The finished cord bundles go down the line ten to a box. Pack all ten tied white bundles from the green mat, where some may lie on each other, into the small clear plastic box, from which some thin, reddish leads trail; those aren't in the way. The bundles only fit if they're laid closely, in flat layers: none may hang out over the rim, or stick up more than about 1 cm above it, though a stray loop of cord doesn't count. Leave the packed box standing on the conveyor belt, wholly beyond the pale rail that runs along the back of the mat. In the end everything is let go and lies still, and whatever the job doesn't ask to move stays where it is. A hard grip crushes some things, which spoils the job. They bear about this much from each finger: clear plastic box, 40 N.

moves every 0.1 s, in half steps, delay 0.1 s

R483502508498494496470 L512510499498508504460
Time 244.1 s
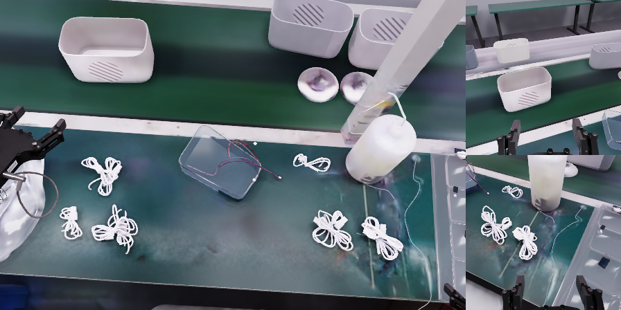C566 R613683269473561575594501534070e580656159 L425649333531527591595501468071e425675207

R465504514495490492470 L526518499497518510460
R429508528488478483480e546464483 L548538497492532519471
R403510537483470478500e573452488 L564550497489542525490
R382514539481462474500 L570558496487548530500
R382514541481462474500 L572558496487550532500
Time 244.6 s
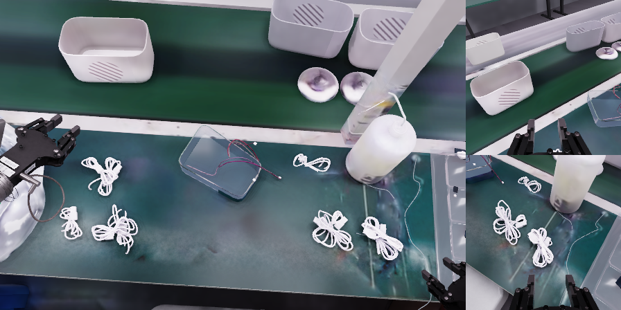C566 R596686276471573562586491551041e592650162 L438658332550539577580513441031e413670210

R383512549483460474500 L572556496487550532500
R387510556483460474500e628470619 L572556496489550531500
R397514570481462474500e629464667 L572556498489550531500
R410516578481462472500 L572556498489550531500e441438583
R436516593481476474500 L572552498489550529500e452432594
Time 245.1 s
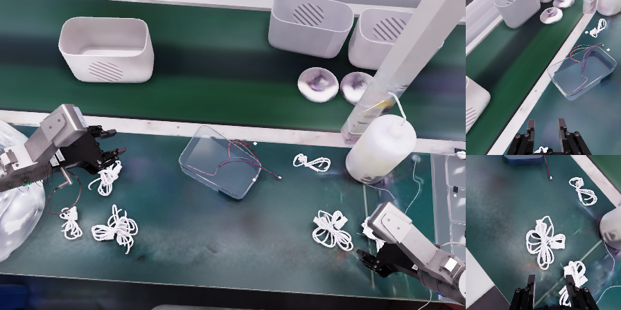C566 R569691289472588537563488577041e614645189 L458672330565561545541522412031e399660225

R447514606479488474500e510490720 L566556499489548531500
R457518623475492475500e480486727 L570554498489550531500
R459520641473492473500e459470736 L574550498489550531500e524454612
R467520657473492471500e437450736 L576548498489550529500e536452611
R472516664472492469500e414434729 L570552498489550531500
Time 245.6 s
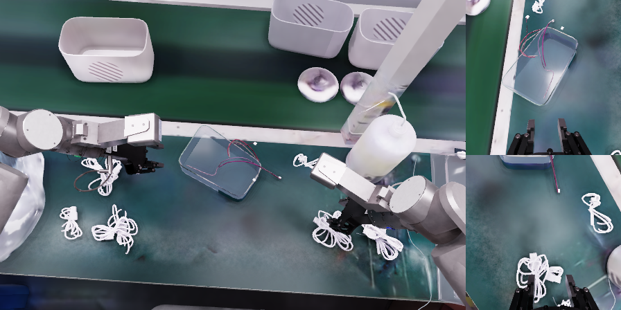C566 R560699308482597518556495583041e614642229 L475687328557581510493517402031e399647250

R482516651477494470500e407430695 L566552497489548529500
R492516630483494474500e402434649 L560552494491546529500
R501516584488496483500 L544546495493538525500
R503522548491500491500 L538538496494532521500e562436568
R503518528493500495500 L522526500496522517500e547452545
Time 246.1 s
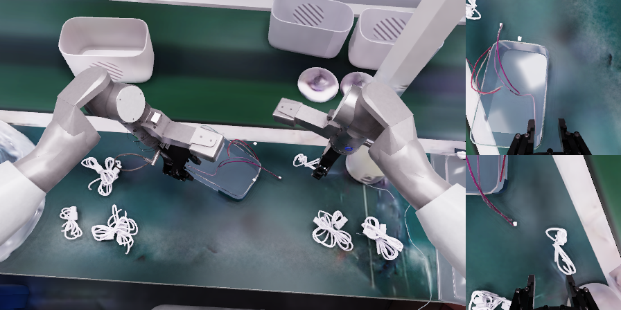C566 R558705334498600502552499585041e597632260 L490699326538591484456503410031e411633270

R502514516496500496500e477478525 L512518503499514512500
R501506508e492480515 L504508502499506506500
R507498505 L502504500
R500498504
hold
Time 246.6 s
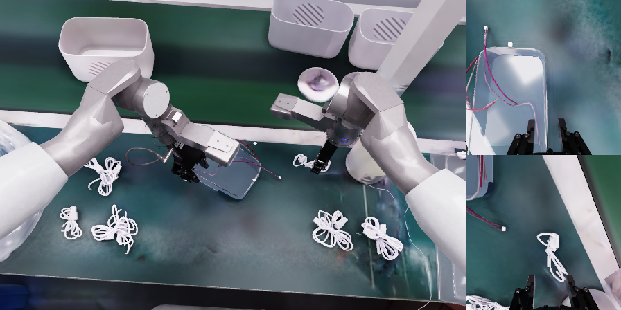C566 R558707335500600500552500585041e593629264 L491701326532593481451500413031e417629276

hold
R498502502 L502502498
R498506502 L504504496
R498508502500498500500 L506506495500502500500
R498510500e499484508 L506508495e499476508
R500508500e499478508 L506508497e497468510
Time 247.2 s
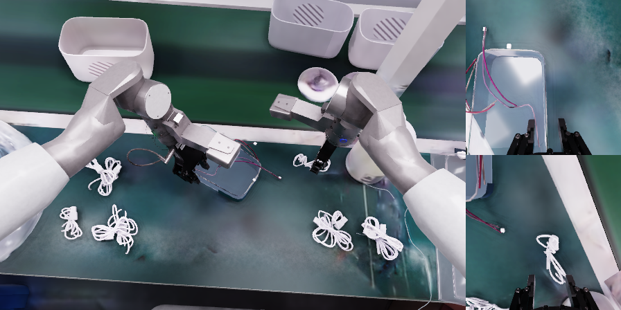C566 R557709336499600500552501586041e592629265 L493702325533592480450500414031e417628276

R508504503 L494506503
R507506505500498498500 L498506500
R500508502 L502506498502500498500
R498508500 L504508498e499478506
R498506500e499486506 L502508498e501472508
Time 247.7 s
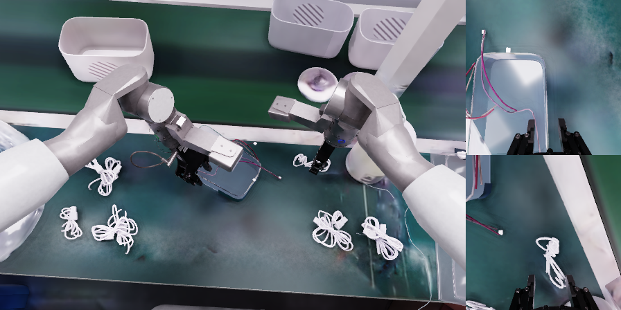C566 R558710336500600500550500586041e592627266 L494704325534592481450501414031e417624277

R500508500e499484506 L494506503
R504506504 L500506500
R502508504 L504506498
R498508500 L504508498e507484507
R498508498 L504508498e509480507
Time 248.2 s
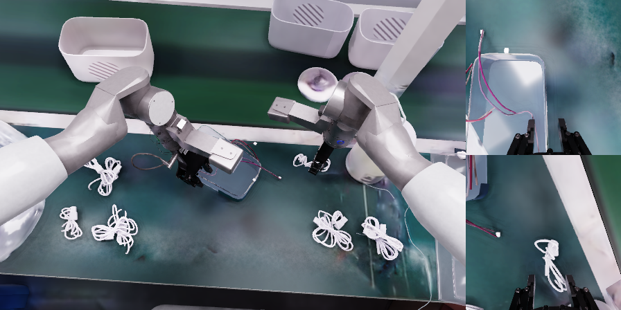C566 R558712337500600500550500586041e591625267 L494705324534592481450501414031e417621278

R498508498 L498508500
R498508500e496490504 L500506500
R498510500e496490504 L504508498
R504508502 L504508498
R502506500 L504508498e509486507
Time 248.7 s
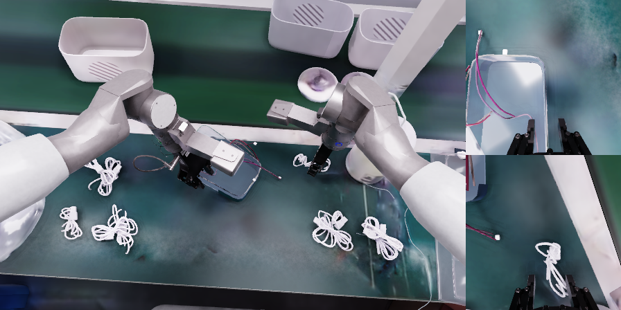C566 R558714337500600500550500586041e591625267 L494706324533593482449501414031e418619279

R500506500 L502508500e511482507
R500508500 L498508502
R498510498 L500508500
R498512498 L504508498
R498508498 L504508498
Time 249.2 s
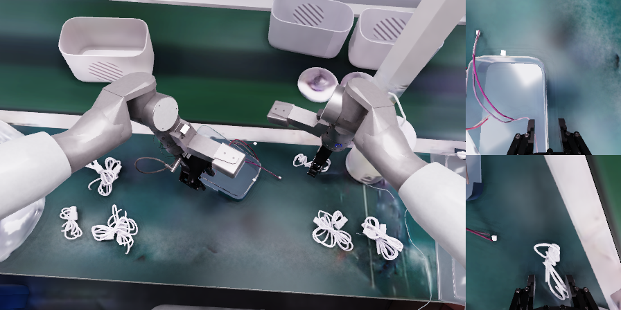C566 R558715337501600500550500586041e590625267 L494708324533593482449501414031e420617280

R498504498500500500493e498492504 L504508498
R498502498500500500493e498488504 L502508498e509490505
R500498500500498500486 L502510498e511488505
R498498500500498500489 L500508500
R498500500500500500493 L502506500
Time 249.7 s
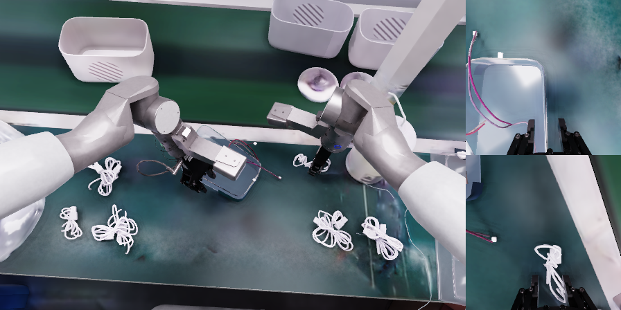C566 R558716337501600500550500587027e590624267 L495710324532593481449500414031e421616280

R498500498500500500486 L502502500500502500493
R498500498500500500486 L500502500500500500493
R500500500500500500487 L500502500500500500486
R502500500500500500489 L500502500500500500486
R502500502500500500490 L500502498500500500487
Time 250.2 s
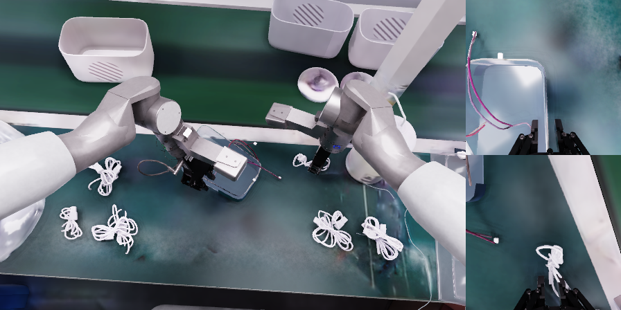C566 R558716336500600500550500587015e590624267 L495710324532593481449501414016e421616280

R502500502500500500491 L500500498500500500490
R502500500500500500495 L500500500500500500493
R500500498500500500495 L498500500500500500495
R500500500500500500495
hold
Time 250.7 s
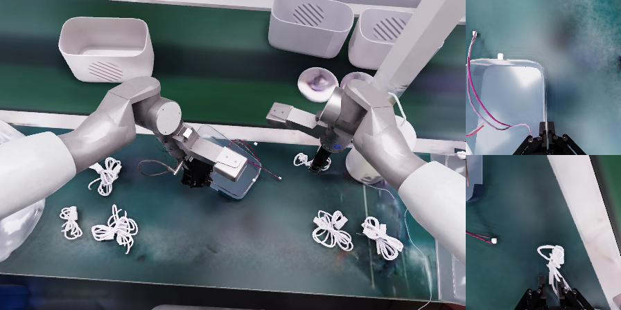C566 R558716336500600500550500587014e590624268 L495710324532593481449501414002e421616280

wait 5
R500496500 L500494500
R500492500 L500488500
R498482500 L505476489500494500500
R500476498 L510470477500486500500
R502466498500496500490 L519478450500476500500
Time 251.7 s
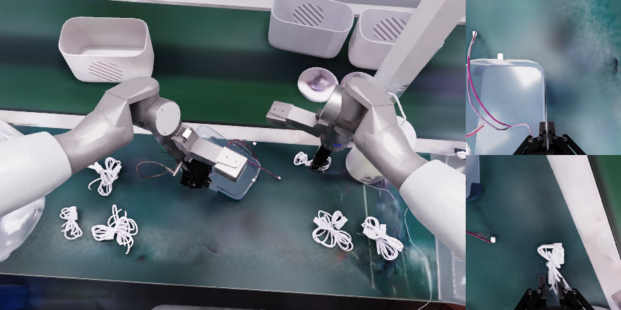C566 R557713336500600500550500587014e591622267 L495707321533593483453500412002e417615279

R502460498500492500490 L524488429500470500500
R502454496502488500490 L527494415498470498500
R499452492502486500490 L527496413498468498500
R496460482500484500490 L525498417498468498500
R491466477500484500490e521462494 L525498417498470498500
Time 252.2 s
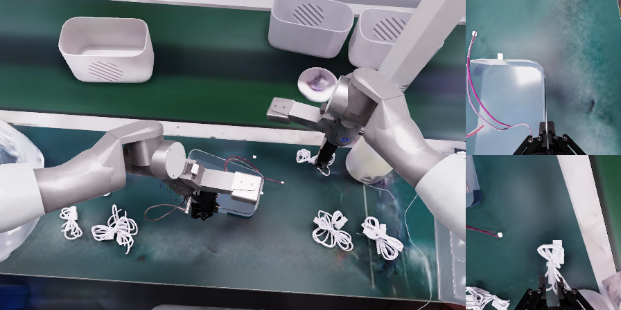C566 R557703334500600500541500591013e595616267 L501706303536593493482500402002e408617274

R491476473500486500490e519466494 L518506442500480498500
R493482477502488500490 L512514460500490498500
R494488479502490500490 L504518483
R494492481500492500490 L503516492
R497494488 L502512500
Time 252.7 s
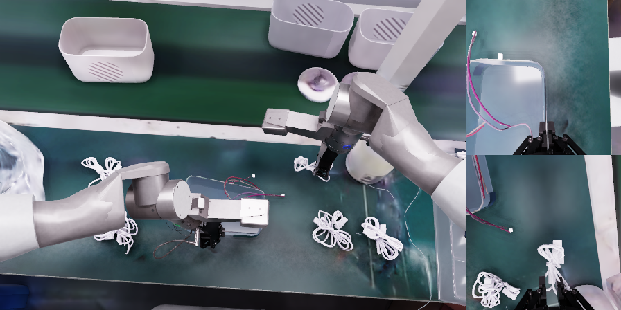C566 R555699328500600500531500595013e599611265 L503709295537593497492500400002e405623271

R497494492500498500490 L502508500
R500496496e502482500 L502504500500500500518
Re500484502 L502502502500500500518
R502498502 L502500502500500500514
hold
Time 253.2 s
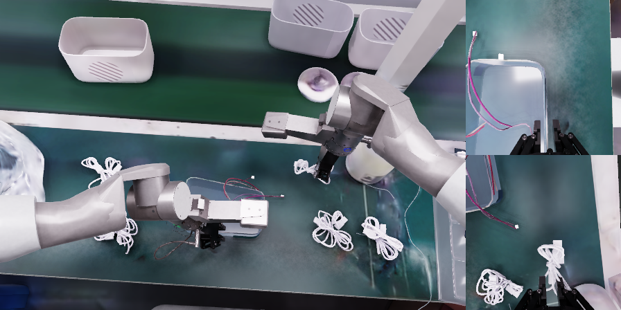C566 R555699327500600499531500595013e600609265 L503710295537593497493500400018e405624271

hold
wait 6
R500500498 L494484501
R497498494 L488470501
R495498490 L462452504500500500525
R495496489 L440440504500500500525
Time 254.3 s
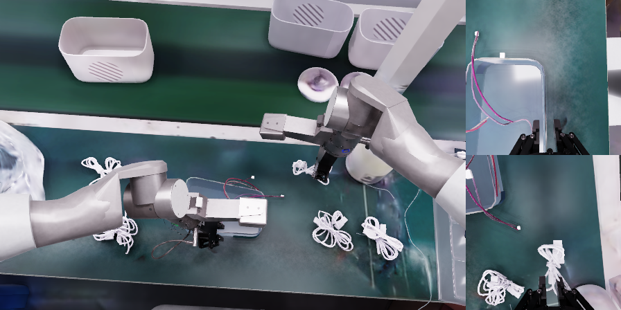C566 R554699326500600500530500595013e600609265 L500705294537593496492499400026e401620268

R489496487500490500490 L396458509502500500516
R482496486500480500490 L366484508
R468500479500452500490 L350502506500494504500
R451504477500430500490e481470514 L356504506499492506500
R445506476500422500490e474470517 L370508504497476526500e460494442
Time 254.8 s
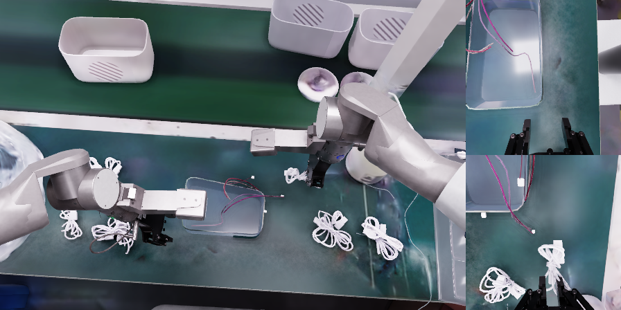C566 R546699321500600500499500600013e599606266 L470701296536593497493499400042e385612255

R447504480500422498490 L378512505497458545500e485504475
R447504478500424498490 L409510500496460541500
R445504478500424498490 L418510501496466535500
R445504476500422500490 L444508502497478525500
R443504476500422500490 L464506502500486516500
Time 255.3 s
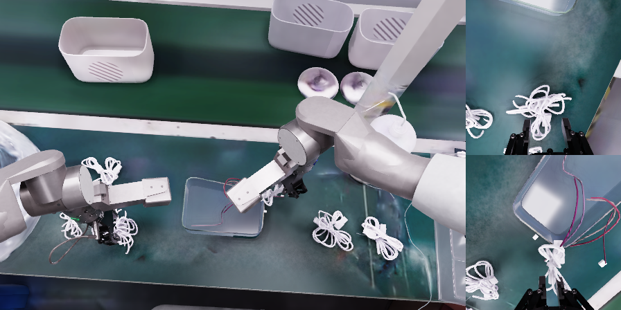C566 R532700316500600500434500575013e591602270 L445704297503600499525498403042e382611251

R445506478500424498490 L484502502501494508500
R445508480500424498490 L496502498
R450508481500450500490
R452510481500474500490
R462510484500490500490e467490510 Le503486506
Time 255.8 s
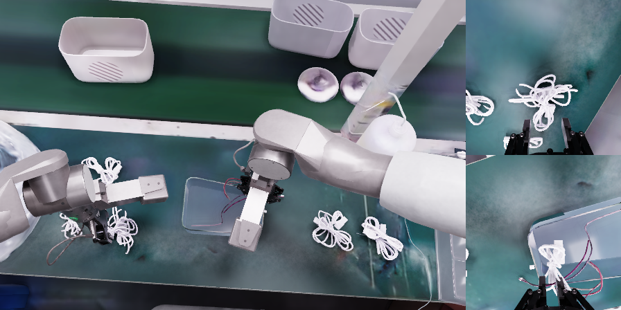C566 R519702310500600500405500532013e583601274 L443704297500600500528500404042e382611251

R472508487e473486507 Le503484508
R492502499 L498498504
hold
hold
hold
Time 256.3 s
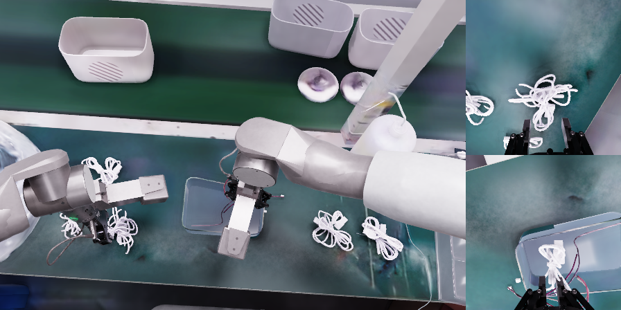C566 R515703309500600500405500531013e579600275 L443704297500600500528500404042e383610252

hold
hold
hold
hold
R500504502502496500490 L500502500
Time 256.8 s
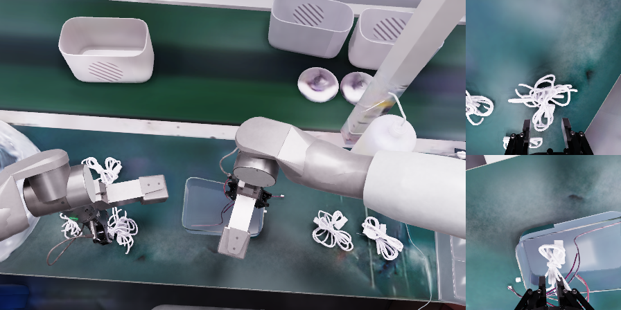C566 R515703309500600500405500531013e579600275 L443704297500600500528500404042e383609252

R500508502502494500490 L498504500
R500508500500492500490 L498506500
R500508500500492500490 L498508500
R500508502e488492503 L500506500
R500508500e486490503 L500506498
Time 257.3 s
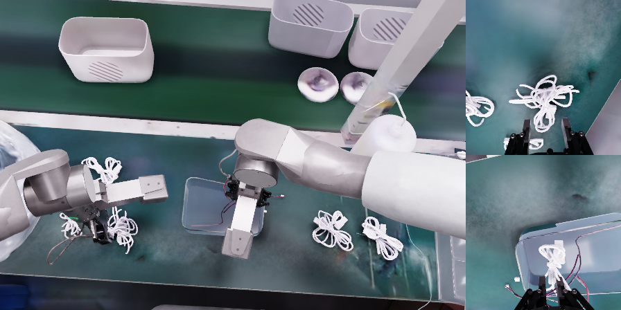C566 R515704309499600501403499526013e578600275 L443705297500600500528500404042e383609252

R502506502 L500508498e505488508
R500508502 L500508500e505486508
R500508500 L496504504
R500508498
R500508498 L500504500
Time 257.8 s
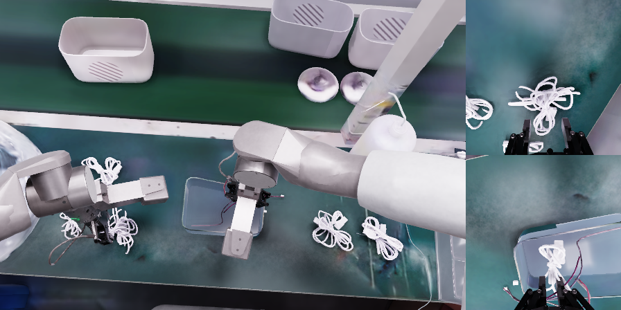C566 R515706310500600501403500526013e576599275 L443706297500600500528500404042e384608253

R500510500 L500506500
R500510500 L500508498
R500510498 L500508498e505488508
R500508498 L500506498e505484508
R500508498 L496504502
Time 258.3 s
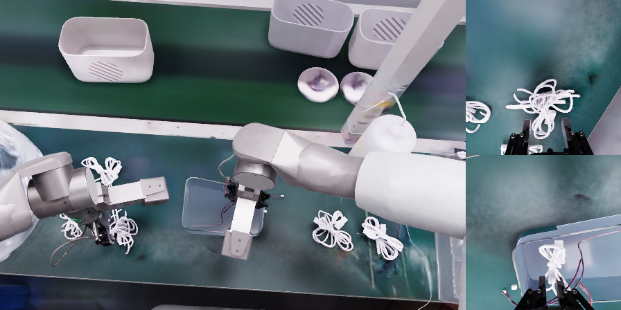C566 R515708310500600501403500526013e576600276 L443708297500600499528499404042e384607254

R500508500 L498504502
R500510498 L500506500
R500510500 L500508498
R500508500 L500506498
R500508500 L500506498e505486508
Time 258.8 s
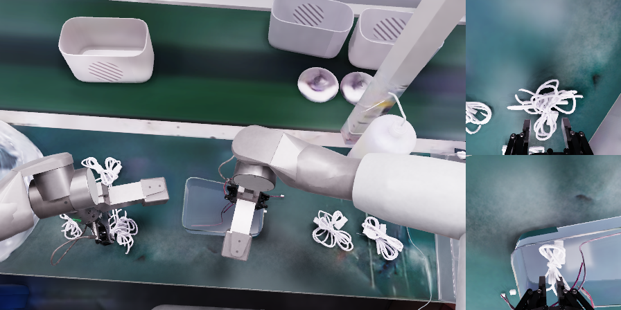C566 R515709310500600501403500526013e576601276 L442709297500600500528500404042e385606255

R500508498 L502506498e507484509
R502510498 L496506502
R502510498 L498506502
R500508498 L500504500
R500508498 L500506498
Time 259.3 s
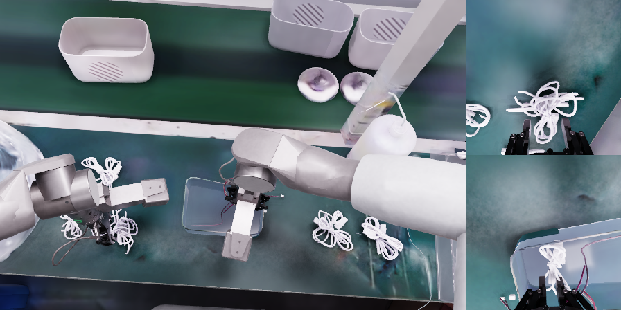C566 R515711310500600501403500526013e575602276 L443710297500600500528500404042e386605256

R500508500 L500506498
R502510500 L500508498e507488507
R500510500 L500508498e507484509
R500508498 L496504502
R502508498 L498500502500502500493
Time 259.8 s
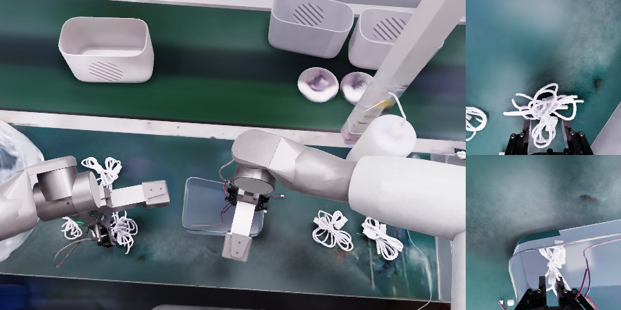C566 R515713310500600501403500526013e575603276 L443712297500600500528500404042e386603257

R504508500 L500500500500500500493
R504510500 L500500498500500500486
R504510500 L500500498500500500489
R502508498 L502500498500500500493e507486505
R502504498498498500514 L502500498500500500486e507486505
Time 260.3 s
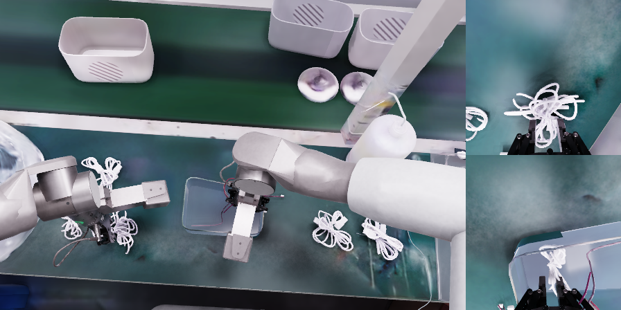C566 R516715310500600501403500526013e575604276 L443712297500600499528499404027e387603258

R500502498500498500508 L498498500500502502486
R500502500500500500505 L500500500500500500487
L500500500500500500488
L500500500500500500489
L500500500500500500493
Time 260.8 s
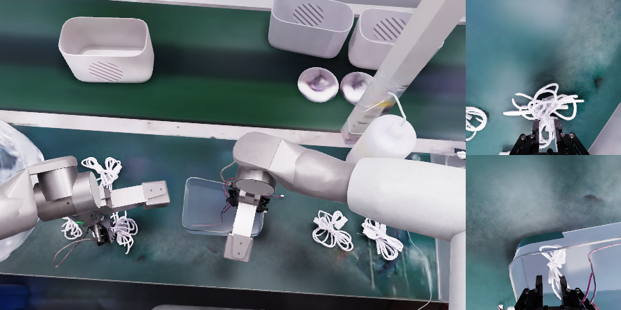C566 R516715310500600501403500525021e575605276 L443712297500600500527500404019e387602258

L502500500500500500493
L500500500500500500493
hold
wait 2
R500484500 L500490500
R500470500 L500480500
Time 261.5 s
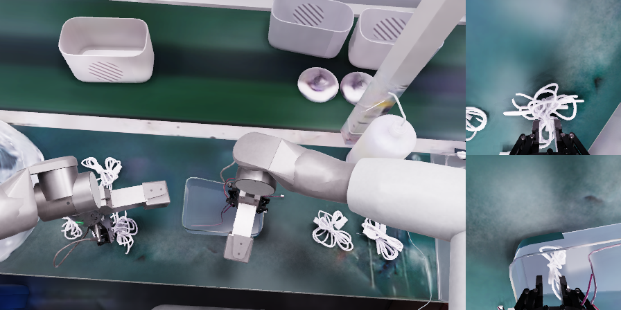C566 R516714309500600500403500525021e576603276 L443711297500600499527500404019e387600258

R502440502 L500466500500516500490
R504422502 L498456500500532500490
R536428494502500500522 L502458502502552500490
R567444485502500500522 L505462506502566500490
R594470476500500500515 L514476502500570502490e504486500
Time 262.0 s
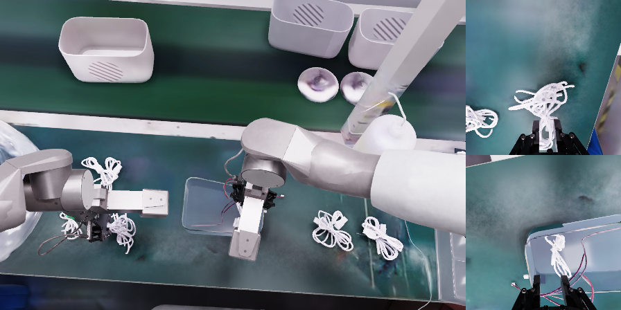C566 R522700307500600500403500525040e583596272 L444702297501600499491500400019e388593258

R600488473 L523486510502570502490e503508508
R580498475498516502500 L539498504498570498490
R554500482499532506500e563510465 L539500508498570500490
R539500488497552510500e560520463 L537502510500570502490e519512524
R537500486493568513500 L537502510502570500490e517520522
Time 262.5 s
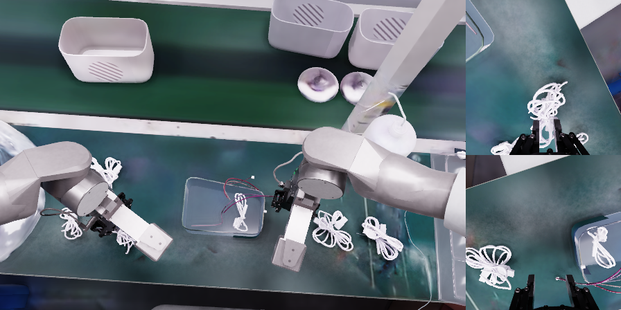C566 R539699303496600500411497545042e601594263 L452700299499600500432500426018e392591262

R535500486494572515500 L543504507500570498490
R535500488494572515500 L541502510500570500490
R535500488494572515500 L540500512500570500490
R535500488496572515500e558536439 L539500510500570500490e529514527
R535500488494572515500e555540436 L541502512500566500490e527520525
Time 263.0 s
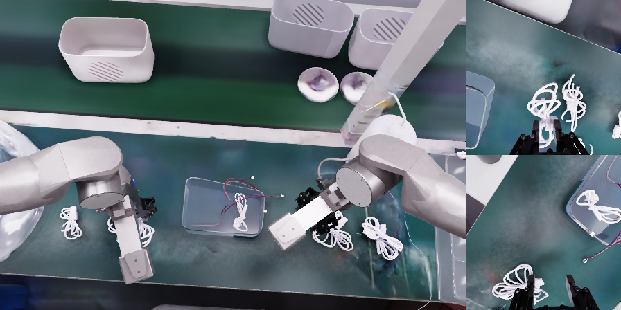C566 R548698300484599501458492590042e614599251 L462701301500600501402500483018e400592269

R533502484494572517500 L545504509500562500490
R533502488494572515500 L562502513500534500490
R535502486494572515500 L576502516500510500490
R535502488493572513500 L587504521
R537504486493572513500 L591506522
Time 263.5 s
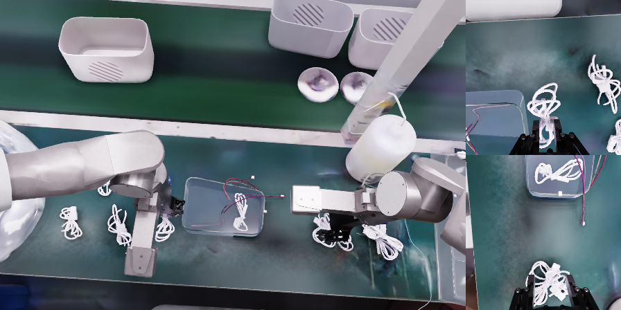C566 R556699298474596510524496597042e624606236 L477702304500600500400500510018e412595276

R535508486495566513500e525534433 L593504522e574526532
R535510486495560513500e519530438 L593504522e573526528
R536520482495534509500 L582504517
R542526481498510500500 L570504515
R535524486 L547502511
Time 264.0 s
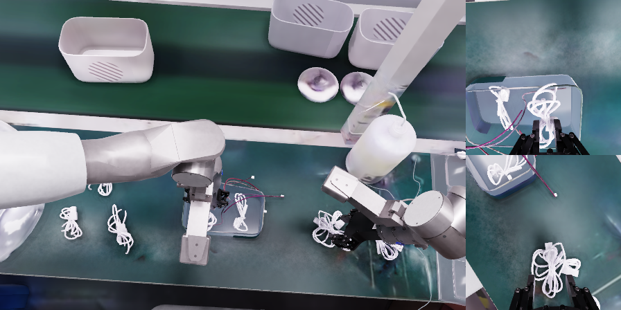C566 R565702295472594518559502581042e629611224 L498702309500600500401500510018e428599283

R527520489 L533502506
R515512494 L517502504
R510506497 L508502501
hold
hold
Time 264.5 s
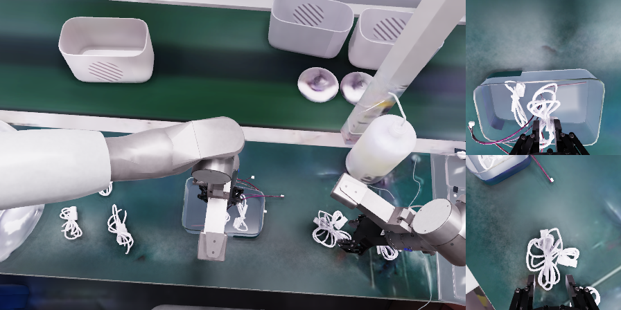C566 R568704294472594518560502580042e629611221 L502703310500600500401500510018e433600284

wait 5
L498502500
R498502500 L498506502
R498504500 L498508502
R498504502500498502500 L498510502500502500490
R498504502 L498510500
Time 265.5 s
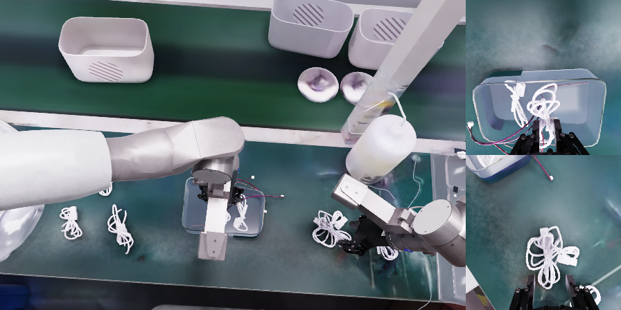C566 R568705294472594518559502580042e629611221 L502704310500600501401500510018e433601284

R498504500 L498510500e506492501
R496504500 L498510498e506492501
R496504502 L496508502
R498506502 L498508502
R498504502498500500500 L498508500
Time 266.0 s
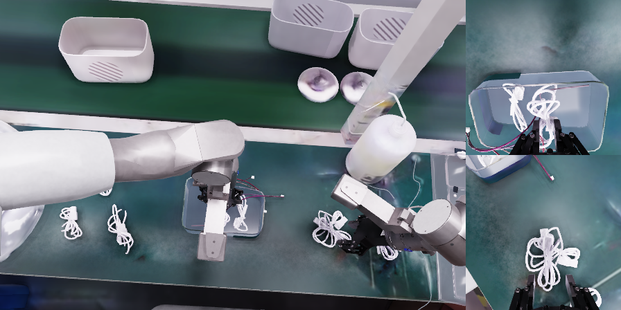C566 R568706294471594518559503581042e629611222 L502706310500600500401500511018e434601284

R498504500 L498510498
R496504500 L498510500
R496504502 L498510500
R496504502 L500510500
R496504502 L500510500
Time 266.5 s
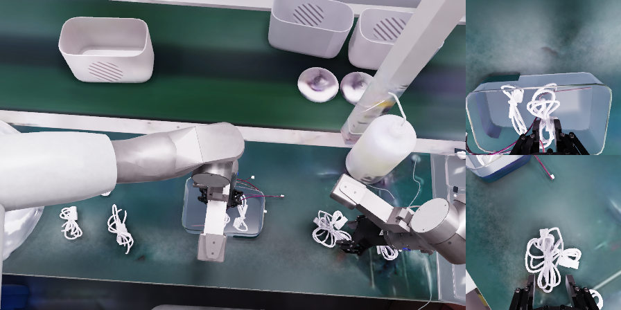C566 R568707294471594517559504581042e629611223 L502708310500600500401500511018e435602284

R496504500 L498510500
R498504500500500502500 L498510500
R498504502 L498510500
R498504500 L498510500
R496504500 L498508500
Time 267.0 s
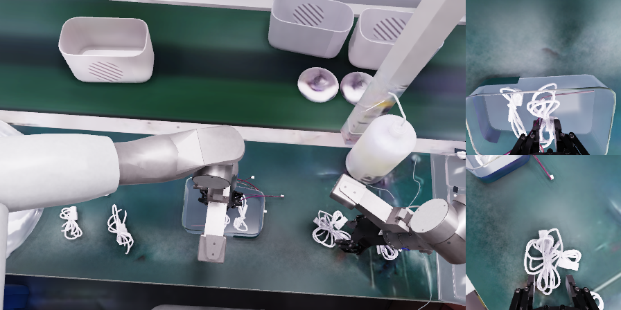C566 R568708294471594517559504580042e629612223 L502710310500600500401500511018e435603284

R496504500 L500510500
R496504502 L500510500
R496504502 L500510500
R496504502 L500510500
R496504500 L500508500
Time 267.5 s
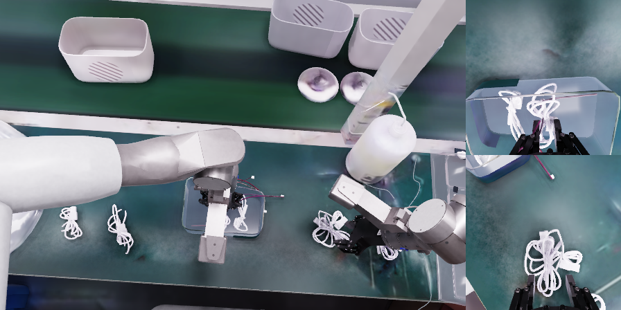C566 R568709294471594517559504581042e629612224 L502712310500600500401500511018e436604284

R496504500 L502506500
R496504502 L504506502
R496504502 L506506499
R496504502 L506504499
R496504500 L506504499
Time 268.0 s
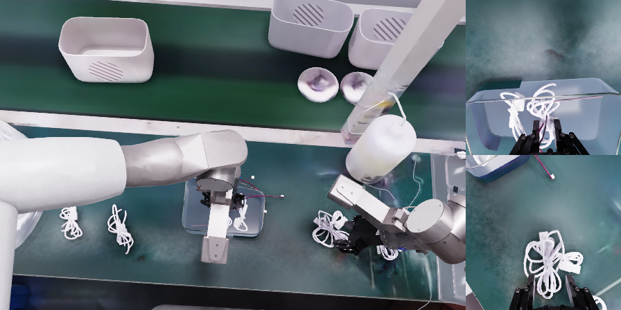C566 R567710295471594517559504581042e628612224 L504713310500600500401500511018e437605284

R496504500 L506504499
R496504502 L508502499e500514500
R496504502 L508502499e500514500
R496504502 L510502499
R496504500 L506502501
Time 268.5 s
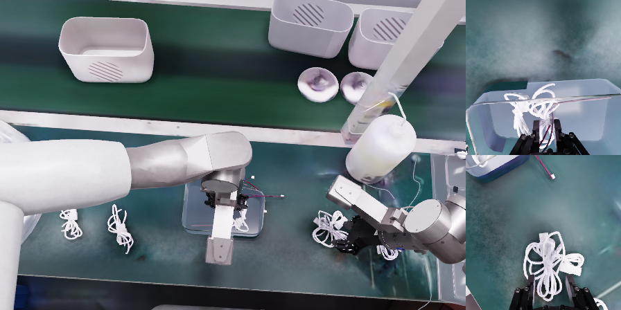C566 R567711295471594517559504581042e628613225 L505713310500600500401500511018e438607285

R496504500 L508502499
R496504502 L508502499
R496504502 L508502499
R496504502 L508502499
R498504500 L508502499
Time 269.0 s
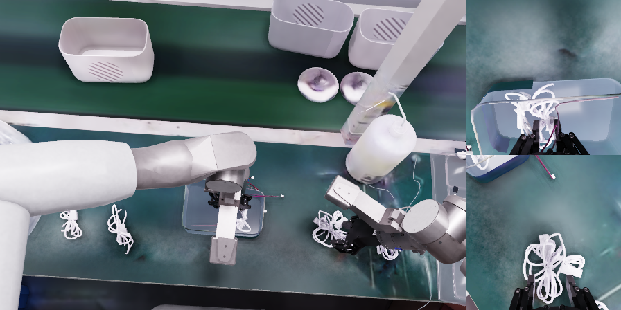C566 R567712295471594517559504581042e628613225 L507714310500600501401500511018e440608285

R498504500500500500493 L508502499
R498502500500500500493 L508502499
R496500500500500500486 L508502499
R496500500500500500489 L508502499
R496500498500498500493 L508502499
